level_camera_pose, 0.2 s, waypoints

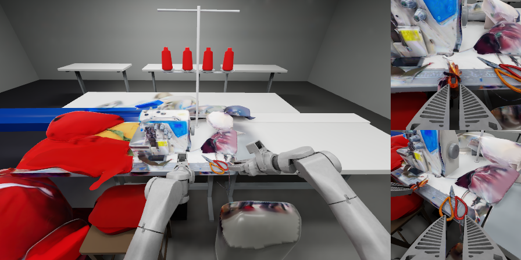R 194 569 559, -45 67 59, 80 0 60, 38. L -47 610 562, 1 64 77, 100 0 -1, 19. Base. Camera 651, 1 54 84, 100 -1 0
R549642390455567559580500560038 L488653390501564577600500499019 B500500500

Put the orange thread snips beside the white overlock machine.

R549642390455567559580500560039 L489652391502564577600500498007
